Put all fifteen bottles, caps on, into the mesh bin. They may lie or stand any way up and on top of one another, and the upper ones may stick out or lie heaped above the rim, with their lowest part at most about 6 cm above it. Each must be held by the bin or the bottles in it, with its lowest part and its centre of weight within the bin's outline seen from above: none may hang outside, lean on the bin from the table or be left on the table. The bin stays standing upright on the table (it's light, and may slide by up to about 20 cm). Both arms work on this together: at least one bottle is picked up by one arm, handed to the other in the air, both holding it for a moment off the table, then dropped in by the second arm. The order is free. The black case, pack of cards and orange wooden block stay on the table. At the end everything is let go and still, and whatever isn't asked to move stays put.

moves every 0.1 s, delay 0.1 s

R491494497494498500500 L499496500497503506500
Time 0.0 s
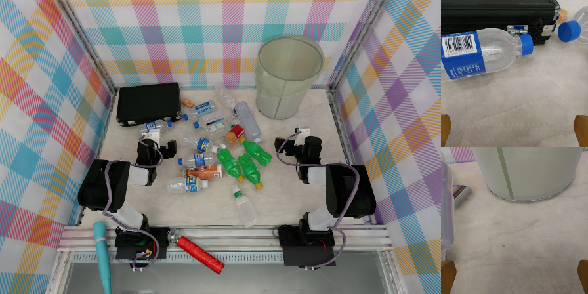C560 R568719391482543588598513513093 L430724390504546588600494499093

R483488494487495500500 L498493499494507512500
R472481492483492500500 L497487500492510518500
R467476493483491500500 L495477505493512520500
R465486487480490499500 L492475506492513521500
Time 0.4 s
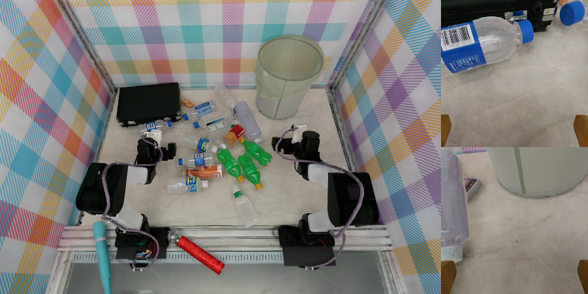C560 R561713391476551582597514519093 L429723390503554584600506493093

R465497481476490499500 L490480504489514522500
R466498479476491498500 L488484501486515522493
R466494480478491497500 L488484501486516522493
R466493481480491497494 L486483501486517521492
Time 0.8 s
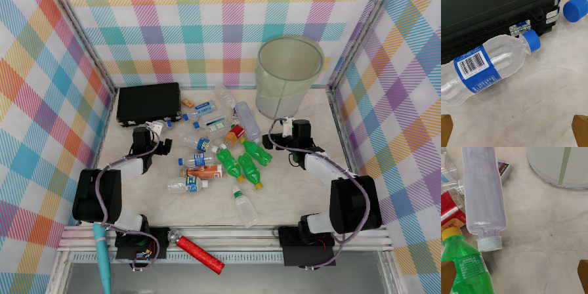C560 R549710387468566567594517528093 L425718392500563578595525480087

R467495482481491497494 L485482501487518520500
R468500482482492496495 L484481501487519520494
R468501481482492496500 L484483501486520519500
R468499482482492495500 L485486501485520518495
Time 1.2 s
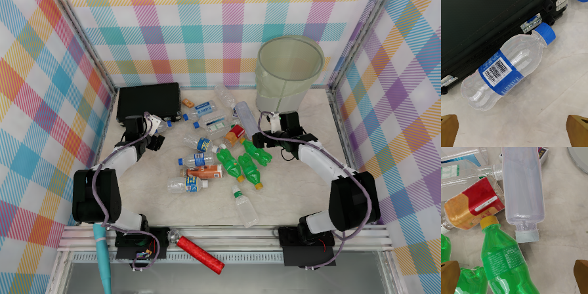C560 R536707384462576553591519537086 L418711395497570571585539464080

R469496484483493495500 L485491501484521517500
R469496484482493494500 L485494500483522516495
R470498482481493492500 L485495499483523515500
R471499482480493491500 L486494500483523514500
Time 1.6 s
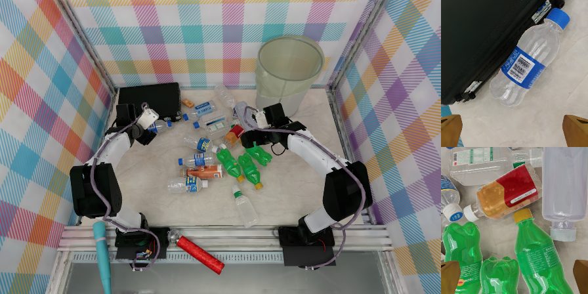C560 R522704381461584537587520546086 L411706398496579561568547444074

R472500480480493490500 L488494499483524513500
R473501479480493489500 L489496498483525512500
R476501478480493488500 L490497497483525510500
R487503480484496490500 L495501494486519507500
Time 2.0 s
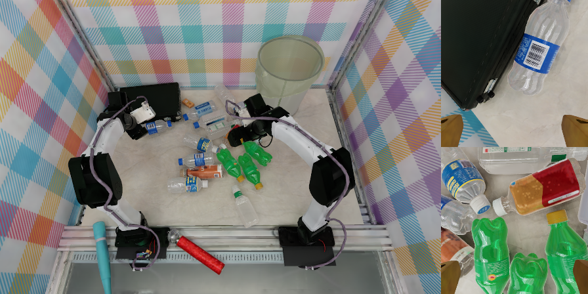C560 R512702379463590522583521551086 L406703401496585553551547428074

R491504480484497489500 L498502493488518505500
R493504480485498489500 L500503492488517503500
R490502484486498489500 L499501496490516503500
R493503483487498491500 L499500497491513502500
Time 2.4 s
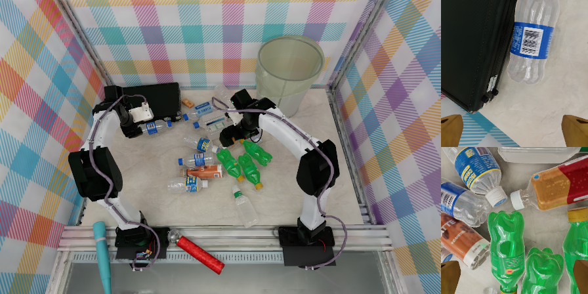C560 R505702377468594512582521554086 L404703401497589545537543418074

R497505483487499490500 L501502495492513501500
R500506484488500490500 L502503495492512500500
R499506485488499491500 L502503495493511500500
R500506485488499491500 L502503496493511500500
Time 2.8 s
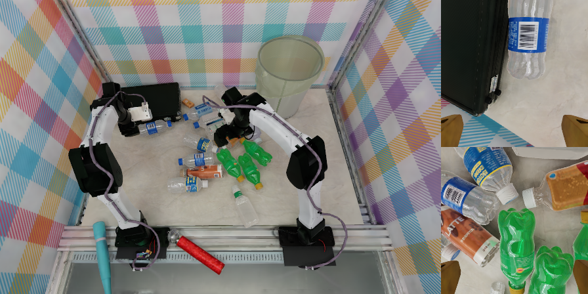C560 R502702376472596505581520555086 L403704401498591541528540413074

R500505485488499491500 L502502496493511500500
R500505485489499491500 L502502497493510500500
R502505484490500492500 L502502496494508499500
R505505485492500493500 L503502495495506498500
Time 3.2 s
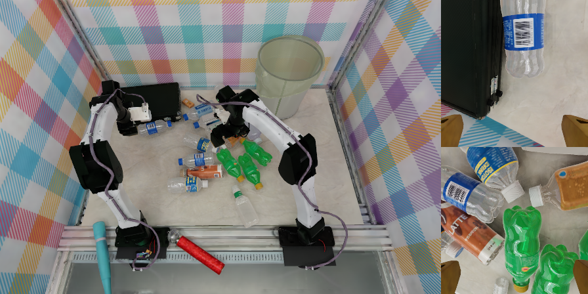C560 R499703375476597499581520555086 L403704402499592538520538409074

R507504487493501494500 L504502494496504498500
R507503489494501494500 L504501495497503497500
R506503491495501495500 L504501496497502497500
R505503491495501495500 L503501497497502498500
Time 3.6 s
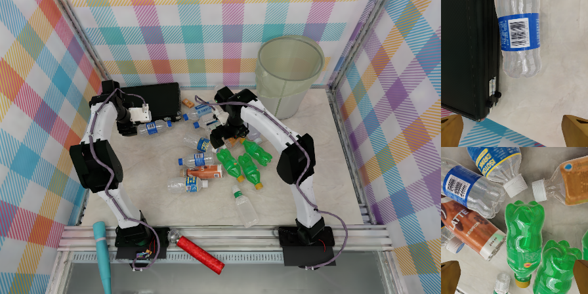C560 R500703374478597497581520555086 L404704401501593536518536408074

R505504492495501496500 L502501498
R504503493496501497500 L501501498
R503501496498501498500
R501499498
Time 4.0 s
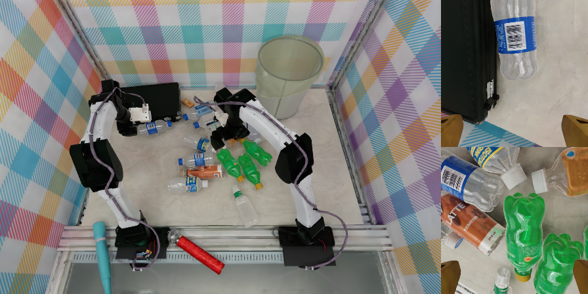C560 R501704372481598493582519554086 L404704401502594535517534408074

hold
hold
hold
hold
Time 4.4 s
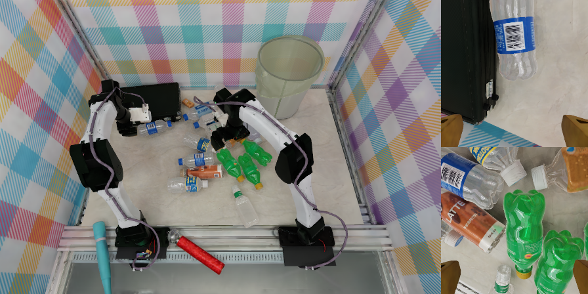C560 R501704372482598493582519553086 L404704401502594535517534408074

R499512501499500499500 L500511502502498498500
R499525501497500498500 L500523504503495497500
R498536500495500496500 L501534505503494495500
R498544500495500496500 L502539507504493495500
R496546500495500497500 L502537513506492495500
R495544500497499498500 L502536516506492495500
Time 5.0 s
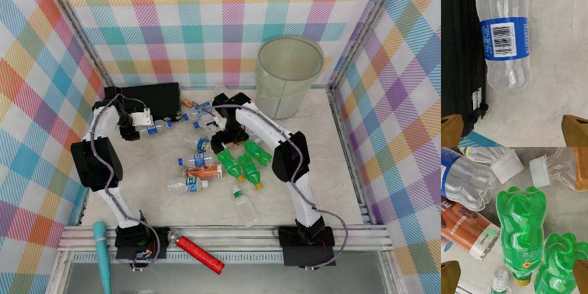C560 R502714371487598486583518552086 L404715401505593535522534408074

R494530502 L501525514506494496500
R494528502 L501523513505495497500
R494526502 L502521511504497498500
R495528501 L502523510503497498500
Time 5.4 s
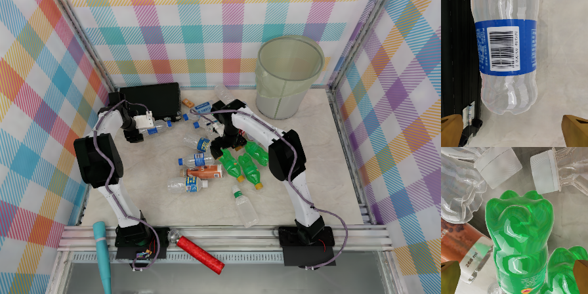C560 R501723370489598484583518552086 L404722405505592539525537410074

R496522501 L503521505501498498500
R495520502 L503519503
R496519502501499501500 L504516503
R496519501 L504516503
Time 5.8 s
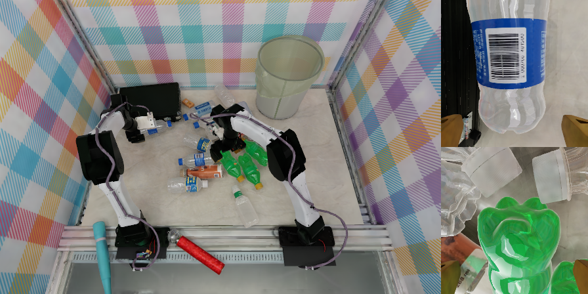C560 R500727370488598485583518553086 L404726407506592540525537411074

R497520499 L504517502
R498519498 L504517501
R499519499 L504517501
R498518500 L504517500
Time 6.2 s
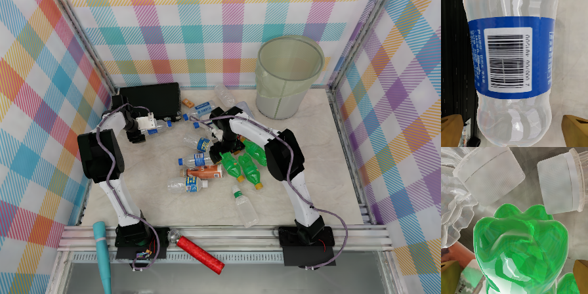C560 R500730370488598485583518553086 L404728408506592540525537411074

R499516500 L504515500
R499513500500500501480 L503512498500498499491
R499511499500500501480 L503509498501498499491
R500509499500500500490 L503509497
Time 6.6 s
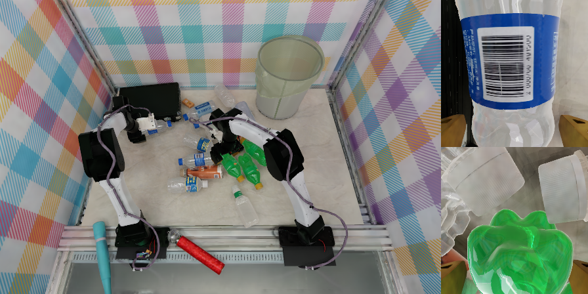C560 R499732370488598486583518553067 L404730408506592540525537411066

R500509498 L504508497
R500509498 L504507498
R500508499 L503504499
R500505500500500501467 L502501500501499499468
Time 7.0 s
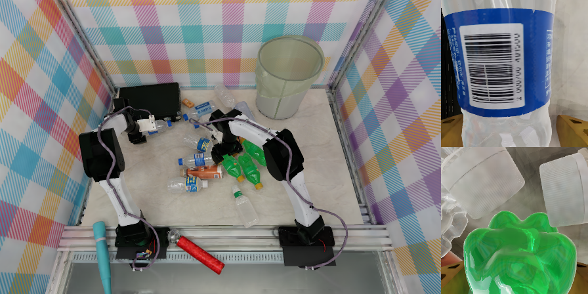C560 R499734370488598485583518553063 L404732407506592540527537411062

R499502501500500501468 L502500501500499500468
R499500500500500501477 L502499500500500500477
R500500501500500500477 L502499500500500500478
R500500501500500500478 L502499500500500500478
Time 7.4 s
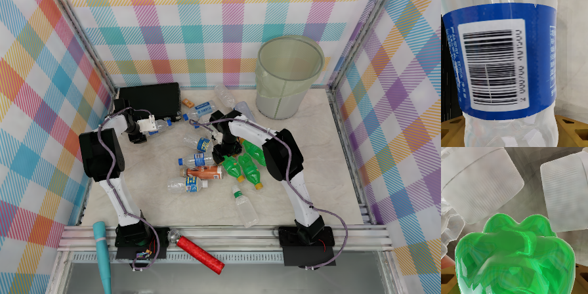C560 R499734370488598485583518553057 L404732407506591540528537411057

hold
hold
hold
hold
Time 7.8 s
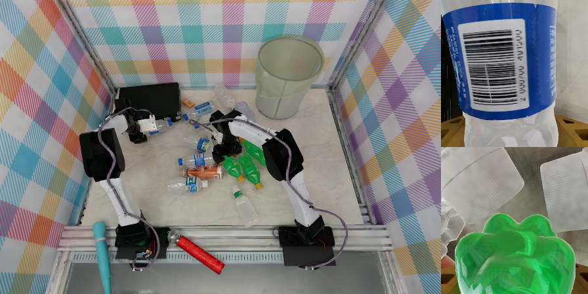C560 R499734370488598485583518553057 L404732407506591540528537411057

hold
R500480501505500504490 L499484500504500501490
R500459501509500508490 L499468500508500501490
R503438506515501512490 L505457499509499499490
R505418513520502516490 L509447502510497496490
R502428515518502515490 L509456503509497495490
R506436517517503513490 L513467500505497493490
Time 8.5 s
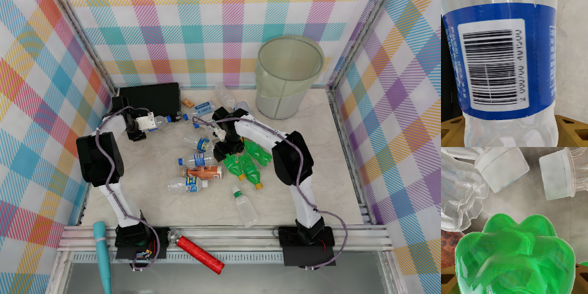C560 R500718370478598498581519555057 L406722408506588548530544415057

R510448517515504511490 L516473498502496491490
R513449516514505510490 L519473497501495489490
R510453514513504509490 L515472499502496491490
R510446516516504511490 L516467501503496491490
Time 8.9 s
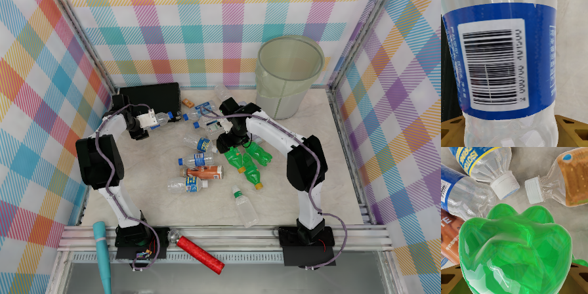C560 R503709374472596508582520553036 L410721406511588546537540416057

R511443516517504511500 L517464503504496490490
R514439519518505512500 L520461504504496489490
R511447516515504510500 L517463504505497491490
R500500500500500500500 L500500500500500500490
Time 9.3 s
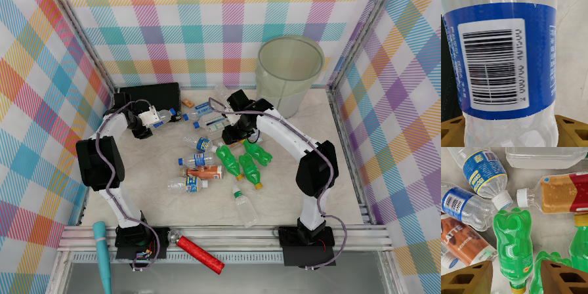C560 R506698378465592520583521552035 L415716406517587547544536418057

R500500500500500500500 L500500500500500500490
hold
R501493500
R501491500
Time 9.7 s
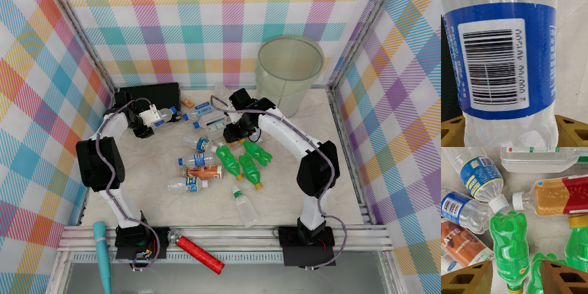C560 R506700378466592518583521552035 L416716406517587547544536418057

R501491500
R500492491501499500540
R500494482500498499540
R498501476498497497526
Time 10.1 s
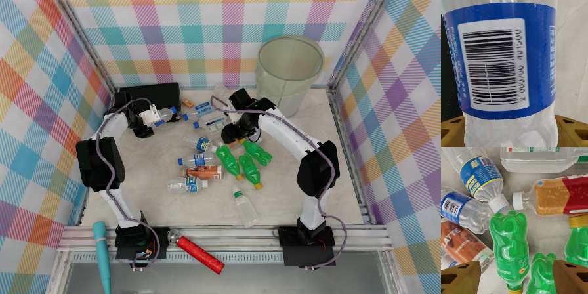C560 R506701377467593517583521552074 L416716406517587547544536418057

R496504475498496496506
R496505482499497497500
R498509488499499497500
R498514494
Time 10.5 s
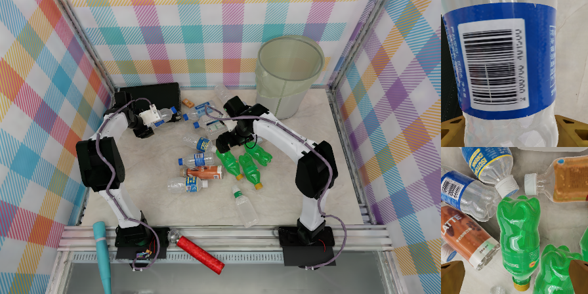C560 R504706371470595511581519555079 L416716406517587547544536418057

R496518499501500498500
R492522503
R490525505
R490526506502499501500
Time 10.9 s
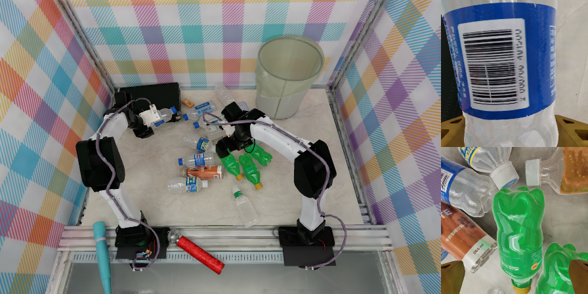C560 R503714370473596509582518555079 L416716406517587547544536418057

R489525507503499501500
R489522508503499502500
R489519507503499502500
R490516506503499502500
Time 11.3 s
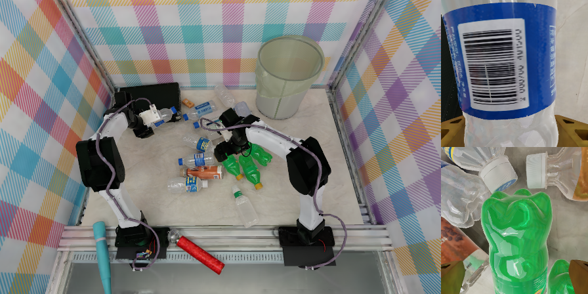C560 R501723371473596509581518555079 L416716406517587547544536418057

R492509505503499502500
R492507504503499502500
R493506503503499501500
R494508503
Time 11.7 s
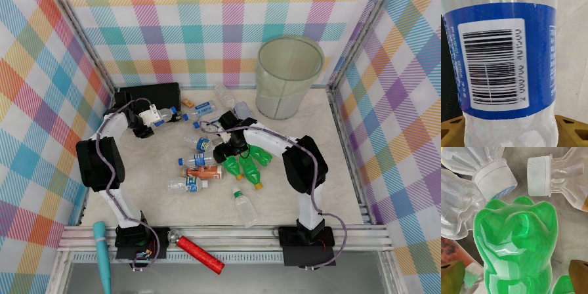C560 R500726372472595510581518556079 L416717406517587547544536418057

R494509502
R495510502
R495509503
R496506502501500501485
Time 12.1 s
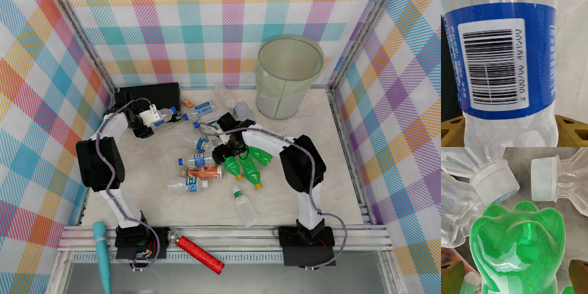C560 R499729372472596510581518556076 L416717406517587547544536418057

R497503502501500501485
R497501501501500501492
R497500501
R498501501
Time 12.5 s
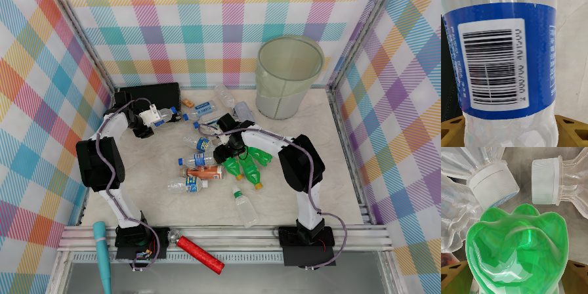C560 R499729372472595510581518556065 L416717406517587547544536418057

R498500501
R498501500501500500467
R498500500501500500467
R499501500500500500476
R499501500500500500477
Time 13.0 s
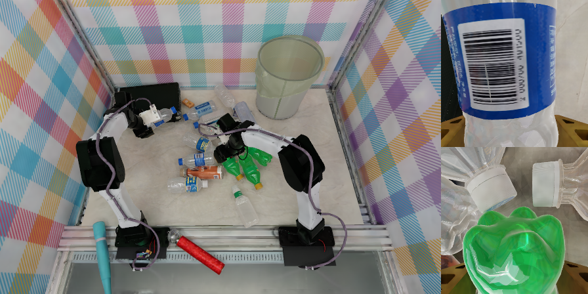C560 R499729372471595511581518556057 L415716406517587547544536418057

R500500500500500500477
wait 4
R500479500505500504490 L500486500503500500490
R500458500509500508490 L500473500507500500490
R501444501510500508490 L503466500508500499490
R501431504510501508490 L505461499509499498490
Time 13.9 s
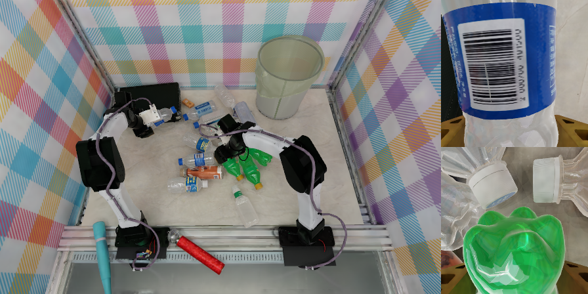C560 R499726371470594513580518557057 L415716406517586548544537418057

R502427507509501508490 L508456499510499497490
R503442505506501505490 L506463498508498496490
R508443506506502505490 L510467498506497493490
R512442506507503506490 L515470497504496490490
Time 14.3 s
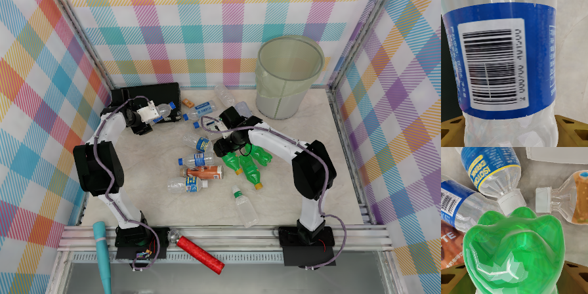C560 R498713373464591519579519558057 L415709407516583553545542421057

R515434509509504507490 L520468496503496487490
R513439510509504507490 L518470496503497489490
R515437513510505508490 L522468495503497488490
R517438513511505508490 L525469494502497487490
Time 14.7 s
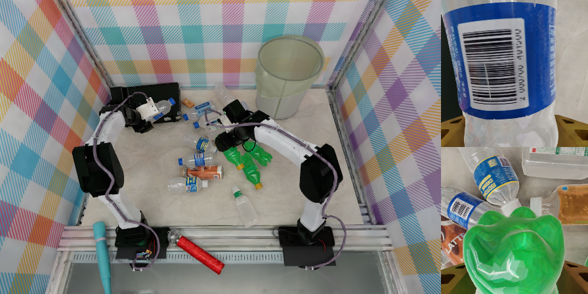C560 R500701376461588526580519557057 L418705407520582554551538423057

R520435515512506509490 L528468494502497486490
R517441513511505508490 L524471495502498488490
R517438514513505508490 L524471494502498488490
R518437515514506509490 L525470494502498488490
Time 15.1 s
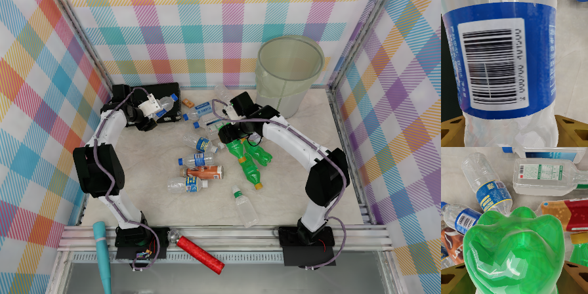C560 R503693380458584533581519555057 L422702407525581553555533424057

R521433517515507509490 L528469494502498487490
R519439514514506508490 L524470494502499489490
R519436516516506509490 L523470494502499488490
R520435517517506509490 L524470493501498488490
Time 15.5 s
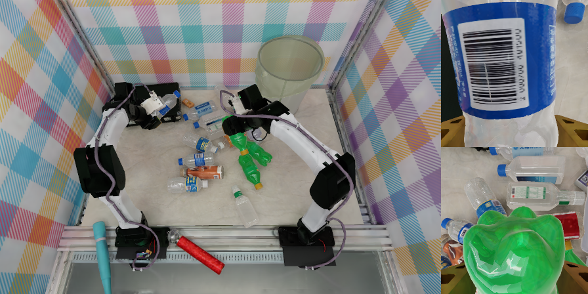C560 R506684383456580541583519552057 L427699408530579553559529424057

R523429521519507511490 L527469493501498487490
R519433518518506510490 L524471493502499489490
R518430519520506510490 L524471493501499488490
R518427520521506511490 L524470492501499488490
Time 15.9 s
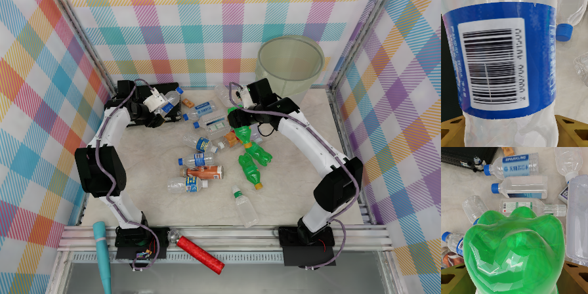C560 R511676388455574549585519549057 L432697408534578553562523425057

R522422524523507511490 L527468493500499487490
R520430519521506510490 L523472492501500489490
R514439512518504508490 L517476492501500491490
R515437512519505508490 L518478492500500491490
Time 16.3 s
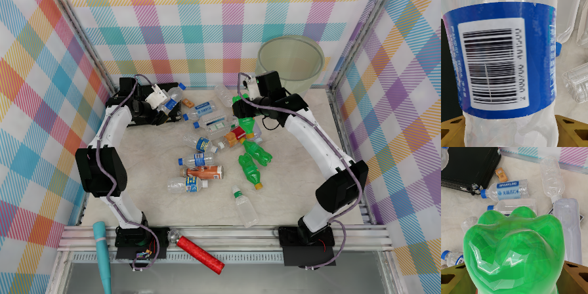C560 R515667393454567558586519547057 L436694408539576552564518426057

R520429517522506509490 L522474492500500489490
R520432516521506508490 L521475493500500490490
R523426517523507509490 L523475492500500489490
R524422518525507509490 L525476492498500489490
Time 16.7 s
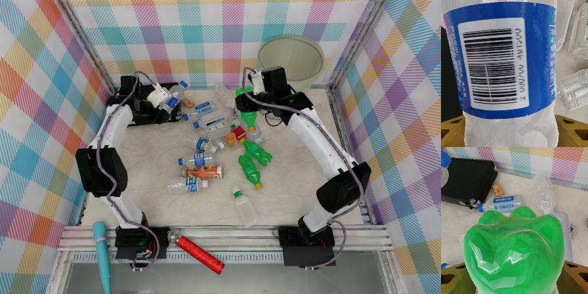C560 R518662398454562564588519544057 L440691408542575552566514426057

R521428513522506508490 L521478492499500490490
R523423515524507508490 L524476493499500489490
R524422515524507508490 L523479492498500489490
R521429511522506507490 L520481492498500490490
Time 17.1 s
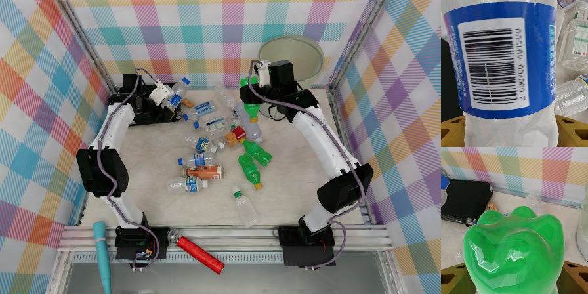C560 R521654403456553572589518542057 L444688407546573551567509426057

R524427514523507507490 L523479493498501489490
R526426516524507507490 L525480493496501488490
R523432513522506506490 L522482493497501490490
R523434513522506506490 L522485493496501490490
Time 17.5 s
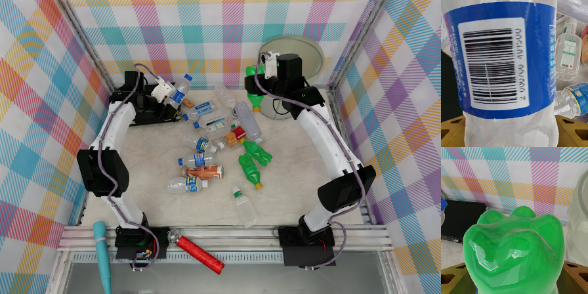C560 R527644408458542581591517539056 L449683408551570551568504426057

R524435516522507505490 L524489492494501490490
R528431521524508505490 L528487493493501488490
R528432522523508505490 L528487494493501488490
R529435524523509505490 L529487493492501488490
